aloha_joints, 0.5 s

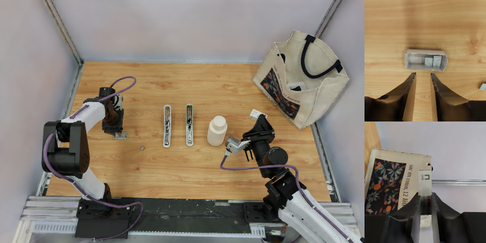R joints 33 27 10 17 20 -90, 269 -245 234, 97 22 -1, 1 0 100, 15. L joints -1 95 57 -35 0 -1, 307 304 47, 27 0 -96, 2 -100 0, 19. Camera -174 10 970, 50 2 -86, 2 -100 -1
[-0.009, 1.656, 0.994, -0.617, -0.006, -0.018, 0.21, 0.569, 0.465, 0.171, 0.304, 0.343, -1.566, 0.16]

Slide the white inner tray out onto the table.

[-0.014, 1.627, 0.971, -0.568, 0.012, 0.029, 0.19, 0.569, 0.465, 0.171, 0.304, 0.343, -1.566, 0.13]
